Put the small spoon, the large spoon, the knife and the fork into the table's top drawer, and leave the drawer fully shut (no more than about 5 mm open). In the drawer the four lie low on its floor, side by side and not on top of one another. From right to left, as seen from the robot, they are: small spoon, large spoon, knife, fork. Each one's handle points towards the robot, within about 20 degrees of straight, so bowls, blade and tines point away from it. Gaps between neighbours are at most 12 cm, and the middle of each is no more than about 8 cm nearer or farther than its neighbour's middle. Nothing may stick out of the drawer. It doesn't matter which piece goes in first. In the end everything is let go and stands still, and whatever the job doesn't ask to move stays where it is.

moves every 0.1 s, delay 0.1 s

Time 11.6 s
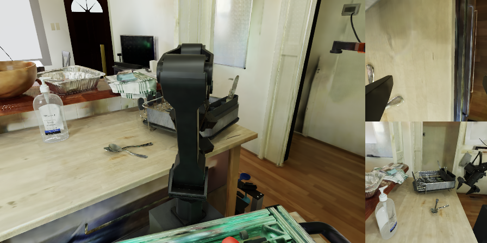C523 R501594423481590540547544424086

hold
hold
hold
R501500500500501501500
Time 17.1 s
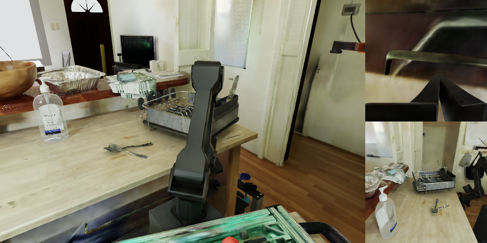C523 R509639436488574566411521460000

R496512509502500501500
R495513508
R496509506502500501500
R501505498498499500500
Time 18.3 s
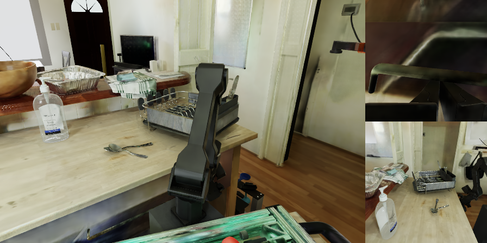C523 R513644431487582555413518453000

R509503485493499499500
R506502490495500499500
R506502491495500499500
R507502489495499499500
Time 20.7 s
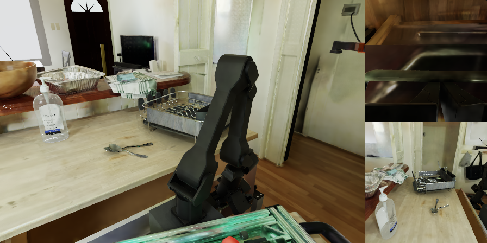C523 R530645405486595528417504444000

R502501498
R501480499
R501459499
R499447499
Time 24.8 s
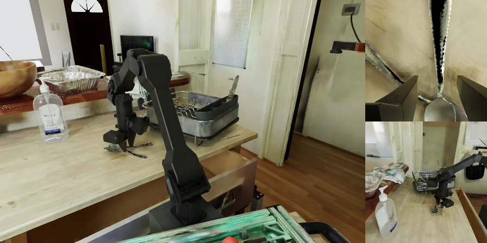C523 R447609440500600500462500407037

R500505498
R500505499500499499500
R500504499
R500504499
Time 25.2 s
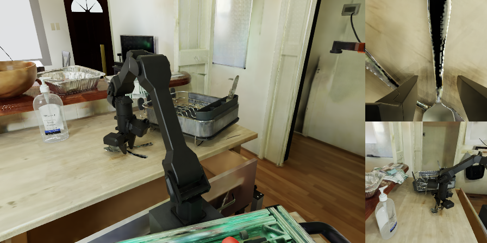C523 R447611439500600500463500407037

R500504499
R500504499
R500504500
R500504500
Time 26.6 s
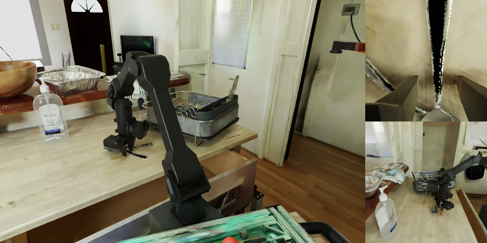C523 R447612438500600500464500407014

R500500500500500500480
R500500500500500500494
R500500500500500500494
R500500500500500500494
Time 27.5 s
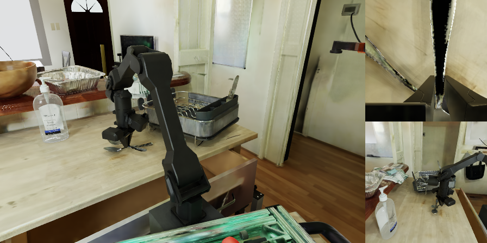C523 R446604437500600502465501407007

R499498499
hold
hold
R495500494
R483500477500497500494
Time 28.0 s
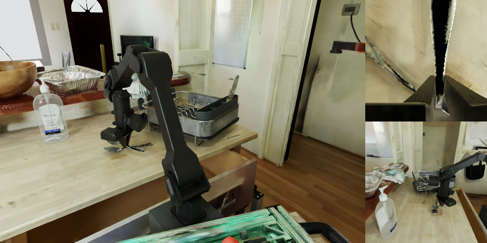C523 R445604435500600502465502406007

R470502453500494500494
R464504432499492500494
R466505419499491500494
R475506412499490500494
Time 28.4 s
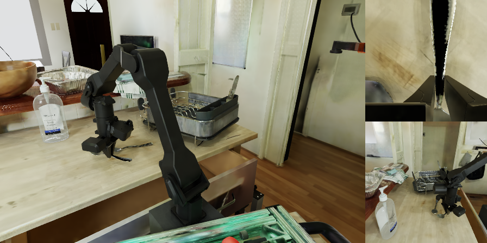C523 R432605407500600501476501403007

R485506414499490500494
R495507425499492500494
R502506441499493500494
R504504464500496500494
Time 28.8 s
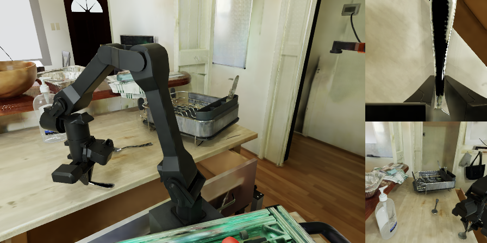C523 R430607382500600501486501401007

R502501486
R500500498
hold
hold
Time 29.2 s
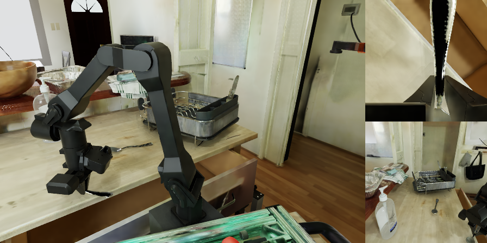C523 R430608378500600501488501401007

hold
R500506500
R499512499499500501494
R500510499
R501506499
R500504500
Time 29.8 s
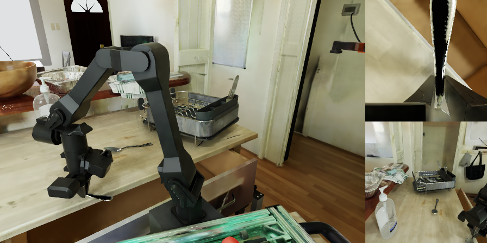C523 R430611378499600500487500401007

R501503500500500499526
R500502500500500499526
R500500500500500500522
hold
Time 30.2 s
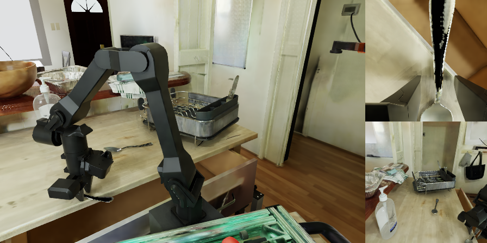C523 R430611378499600500487500401033

hold
hold
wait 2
R501488500
R500476500
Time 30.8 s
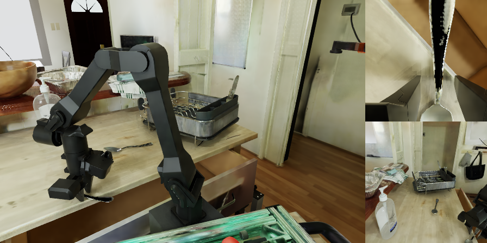C523 R430610378499600500487500401032

R505477499502500506500
R510485498503501511500
R514489497503501513500
R515489497503501513500
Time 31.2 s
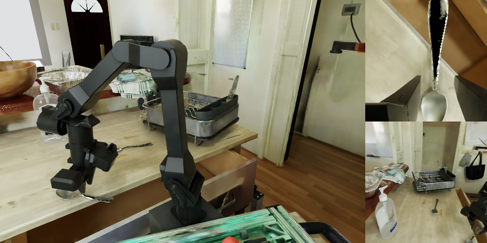C523 R434602378488599503486502401032

R508493498502501508500
R503498499
hold
hold
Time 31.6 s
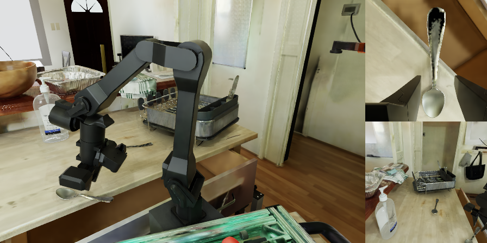C523 R436601377481598505486502401032

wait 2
R501500501500500502500
R505502501499500506500
R508503501499500512500
R511504501500500517500
R514506500501500520500
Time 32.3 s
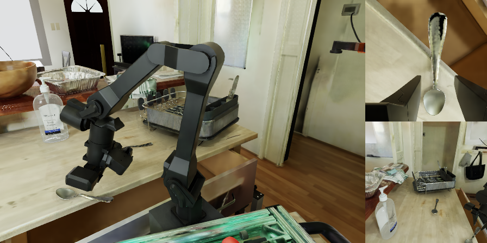C523 R439602378467594504485499401032

R515507499502499521500
R514507498503498520500
R512507497504498518500
R509506498504499514500
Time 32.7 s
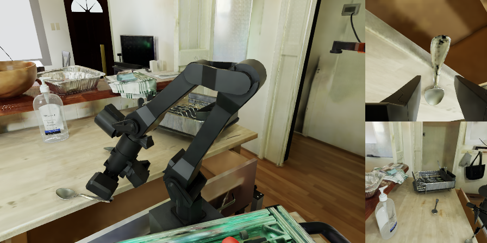C523 R445605377441580507487499401032

R505504499503499509500
R502501499501499504500
hold
hold
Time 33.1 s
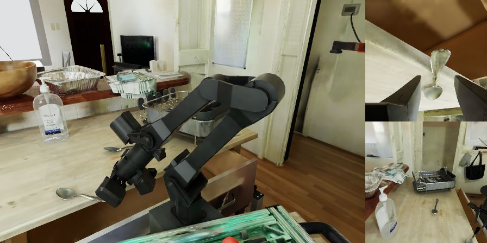C523 R446605377436577508487500401032

hold
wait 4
R501506499501501500500
R501513499
R501515499500502500500
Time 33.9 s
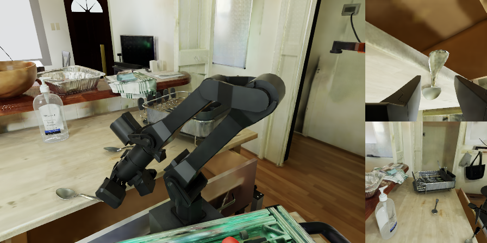C523 R446608376436576509487501401032

R501515500
R501513499500502500500
R501509499
R501507500
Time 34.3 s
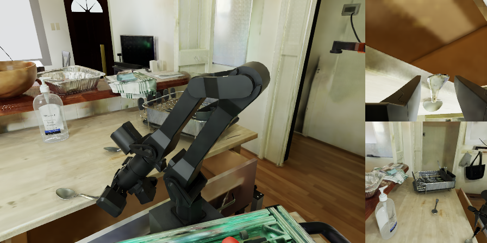C523 R446612376436576511485501401032

R500504500499501499469
R500502500499500500469
R500500500500500500483
R500501500500500500486
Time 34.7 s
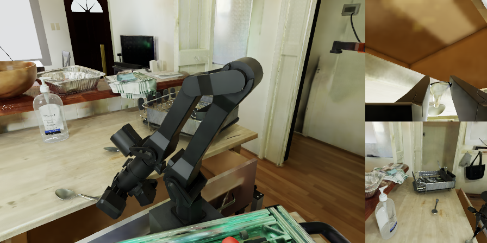C523 R446613376436576510485500401016

R500501500500500500486
R501501500500500500486
R508490497496498494490
R515479495492496489490
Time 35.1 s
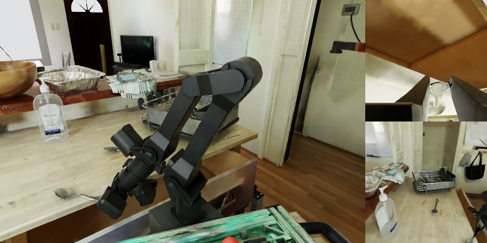C523 R446611376437577510485500401016

R520477493489495486490
R518479495490494487490
R518482494490494487490
R518483495490494487490
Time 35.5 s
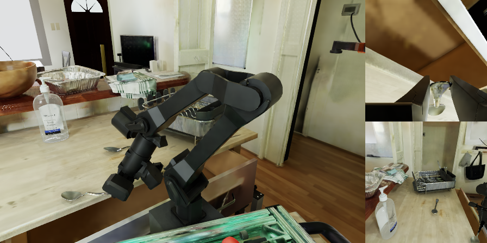C523 R455603373454588493492487401016

R518484494490494486490
R518485494490494486490
R518485494490494487490
R518485495490495487490
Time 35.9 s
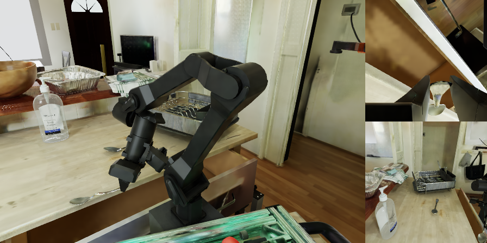C523 R463596370475593474496473404016

R518486495490494486490
R518486496490494486490
R518486495489494486490
R518486495489495487490
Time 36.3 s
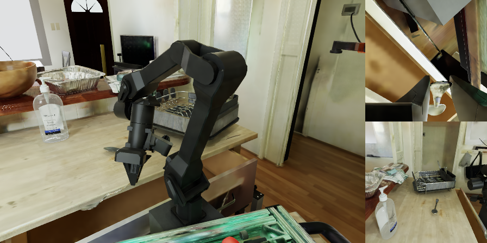C523 R470591369493592462497461408016

R511492497494497492490
R504497500499499498490
hold
R500501501
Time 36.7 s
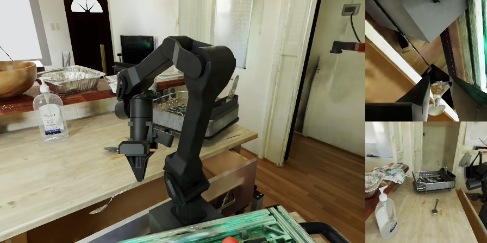C523 R473589368500590457497457410016

R499501500
hold
hold
hold
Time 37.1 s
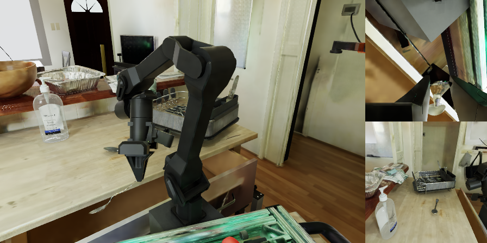C523 R473589368500590457497457410016

hold
R501504505501503498490
R504514519503511492490
R510527536507521485490
R518537549510530479490
R527543553512535477490
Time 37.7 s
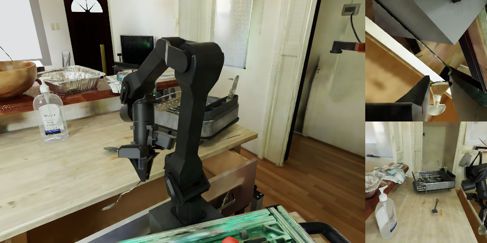C523 R478601383508593465460471413016

R534544549512537476490
R538541540511534478490
R534533529509527482490
R523520517505517488490
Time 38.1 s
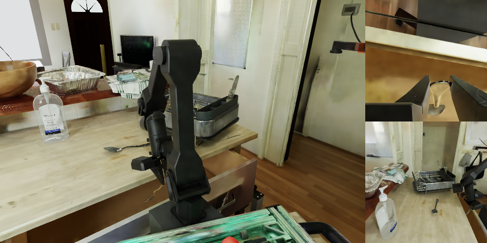C523 R491616398521594472422499437016

R509507507502507495490
R502501501
hold
hold
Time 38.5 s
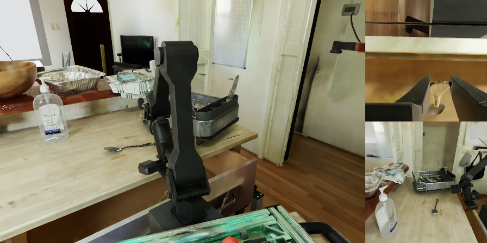C523 R493617399523593472420501440016

hold
R501506502502500501490
R501512502503500502490
R502514502503501503490
R502515504504501503490
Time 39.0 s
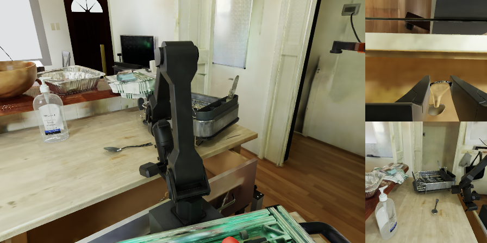C523 R493621400519595476420501440016

R503515502503501502490
R502512502503500502490
R503512502503500502490
R502514503503500502490
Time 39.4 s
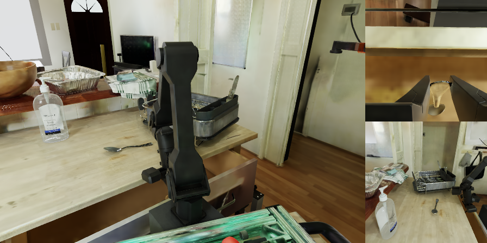C523 R494627401517596479419501441016

R502515503503501502490
R502515502502501502490
R502514502502501502490
R502512502502500502490
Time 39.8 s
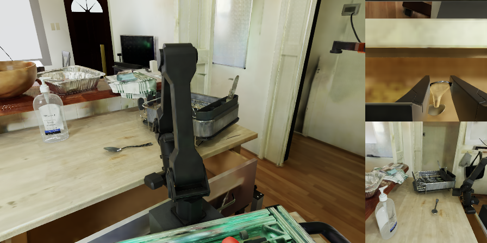C523 R495632402514597483419501442016

R501513502502500502490
R501514501502500502490
R501515501
R502515501502500501490
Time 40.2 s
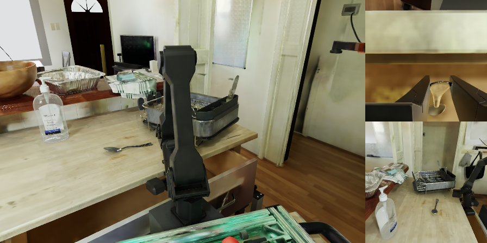C523 R495637403512598485419501442016

R502515502502501501490
R501513501502501502490
R500509502
R500506500
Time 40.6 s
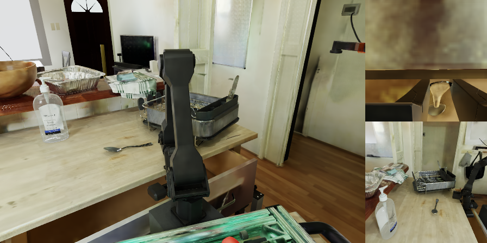C523 R496643404509599488418501443016

R500504499500499499522
R500502500500500500522
R500500500499500500520
hold
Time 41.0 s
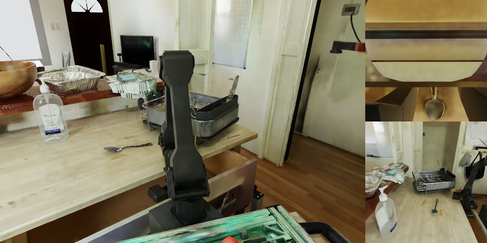C523 R496643403509599488418501443037

hold
hold
hold
hold
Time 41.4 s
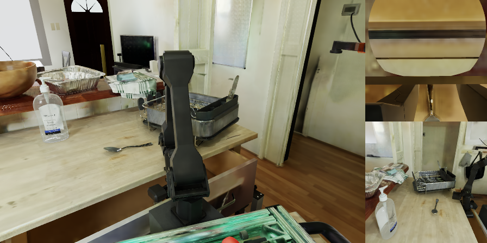C523 R496643403510599487418501443035

R500484499
R500469499
R500461499
R500461501
R499461502
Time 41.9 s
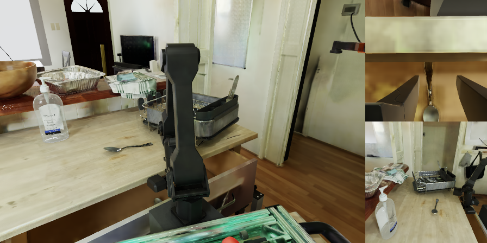C523 R496629403510599487418501442035

R498460503
R496464511499496502500
R494467519497491504500
R494469522495488505500
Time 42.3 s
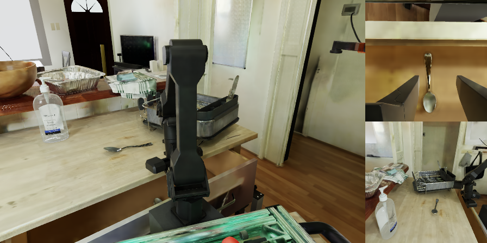C523 R494613408508599485423496436035

R494469522495489505500
R497482513497493503500
R499494504
hold
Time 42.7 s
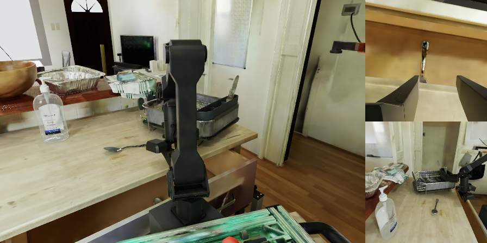C523 R493607412505598481429491430035

hold
hold
R497499504500498500500
R491498513501492501500
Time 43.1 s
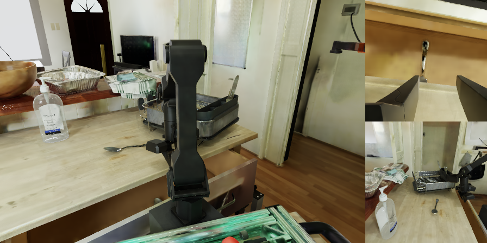C523 R492607414505598482430491429035

R482496527503483503500
R473494537503475504500
R464494544504468505500
R456495547505464505500
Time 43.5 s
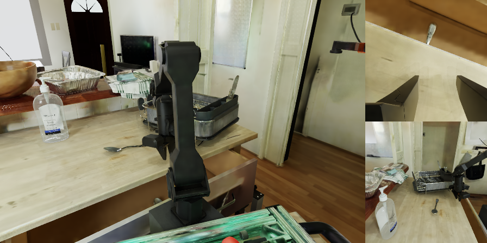C523 R480606429505599488461491408035

R450496546505462505500
R445497542505461505500
R444499536505463504500
R447501529505466504500
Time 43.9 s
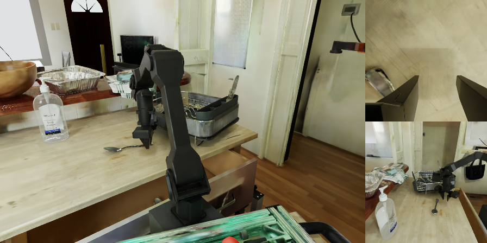C523 R459605444502600497513497401035

R454502521504471503500
R464502514502478502500
R478501508502487501500
R491500504501495501500
